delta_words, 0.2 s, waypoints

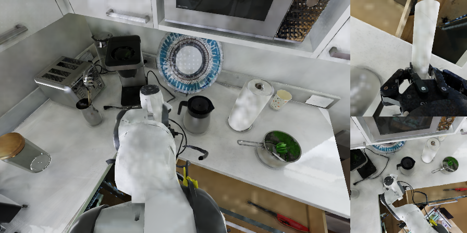R -88 752 418, 0 100 0, -100 0 -5, 44. Camera 815, 0 81 59, 100 0 0

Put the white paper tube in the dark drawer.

R right 39 up 12 near 57 cw 23 open 1
